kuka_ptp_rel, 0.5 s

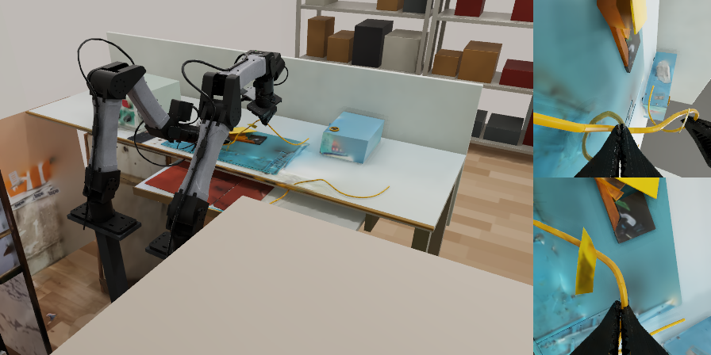R joints 6 133 136 -71 -9 -71, 525 -68 162, 34 20 -92, 93 -24 29, 4. L joints -2 107 45 37 30 -77, 459 46 92, 76 -54 -37, 31 -19 93, 2. Camera -669 -777 724, 75 44 -49, 51 -86 0

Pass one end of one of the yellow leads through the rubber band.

R: PTP_REL {A1 0.36, A2 -0.51, A3 -6.08, A4 5.84, A5 1.52, A6 -2.04}
R: GRIP(0.0)
L: PTP_REL {A1 -3.09, A2 0.23, A3 -0.50, A4 1.75, A5 -5.47, A6 -2.36}
L: GRIP(0.0)
